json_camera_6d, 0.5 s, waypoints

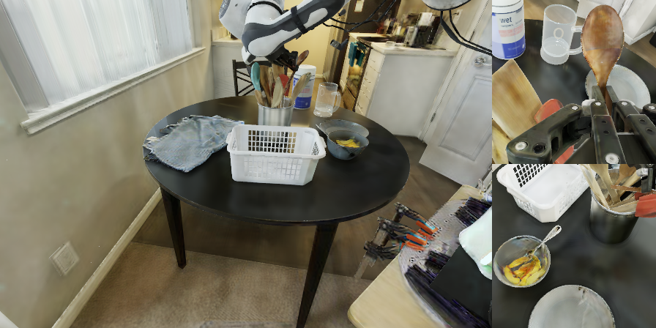R 181 -361 888, 71 21 68, 63 25 -74, 8. Camera 449, 2 -84 -55
{"arm": {"position": [0.181, -0.361, 0.888], "rotation": [0.328, -0.944, -0.047, 0.628, 0.255, -0.736], "gripper": 0.008}}

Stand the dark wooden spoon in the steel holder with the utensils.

{"arm": {"position": [0.181, -0.354, 0.895], "rotation": [0.263, -0.961, -0.089, 0.693, 0.253, -0.675], "gripper": 0.000}}
